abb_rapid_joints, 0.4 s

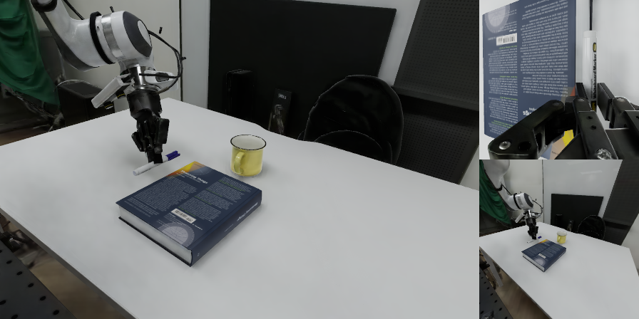R joints 39 52 -13 -93 -9 110 41, 495 176 74, -32 -54 -78, 1 82 -57, 15. Camera 75 -318 429, 75 46 -48, 56 -83 7
MoveAbsJ [39.4,52.0,-12.8,-92.6,-9.3,109.8,40.7], vmax, fine, tool0;
g_MoveTo 14.5;

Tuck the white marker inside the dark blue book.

MoveAbsJ [38.9,55.8,-12.6,-90.8,-9.0,111.8,41.0], vmax, fine, tool0;
g_MoveTo 0.0;
